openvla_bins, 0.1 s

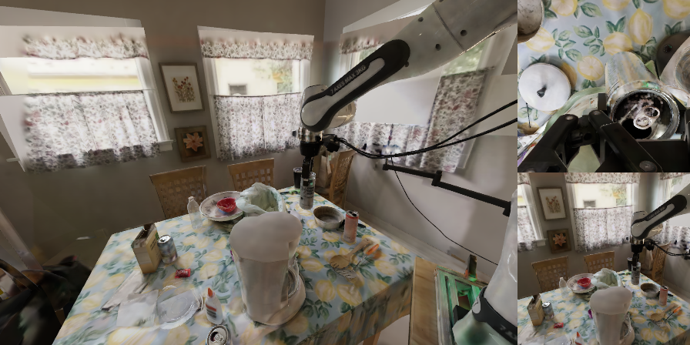R 197 35 707, 3 92 38, -38 36 -85, 57. Camera 663, -7 -93 -36

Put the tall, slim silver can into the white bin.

121 125 132 128 127 127 164
